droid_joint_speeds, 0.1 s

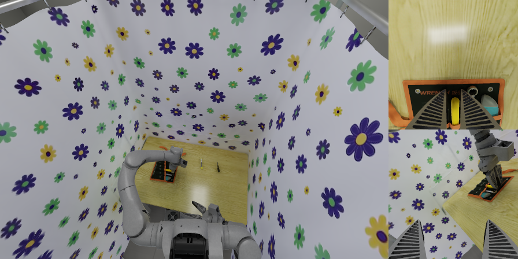R joints -143 4 9 -166 5 -43 66, 169 31 185, 40 87 -30, 65 -50 -57, 119. L joints -31 29 125 -101 -34 55 -49, 495 177 23, 4 18 -98, -99 15 -1, 24. Camera -62 -25 1293, 62 2 -79, 3 -100 -1

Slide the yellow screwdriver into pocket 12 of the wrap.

[0.00, 0.00, 0.00, 0.00, 0.00, 0.00, 0.00, 0.01, 0.02, 0.22, -0.03, -0.01, 0.00, -0.26, 0.01, 0.80]
